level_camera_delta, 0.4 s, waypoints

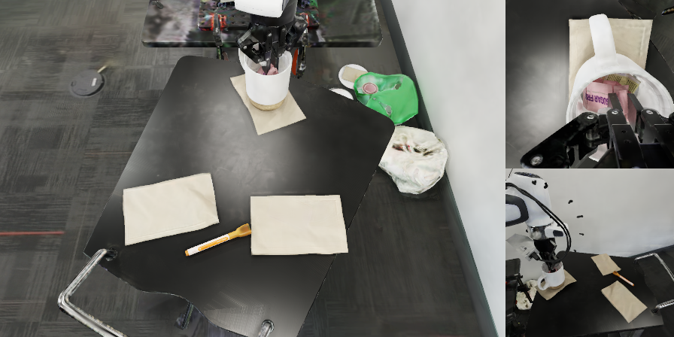R 29 463 459, 0 100 1, 89 0 45, 13. Camera 557, -1 89 46, 100 1 0

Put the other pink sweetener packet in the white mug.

R500500500500500500511
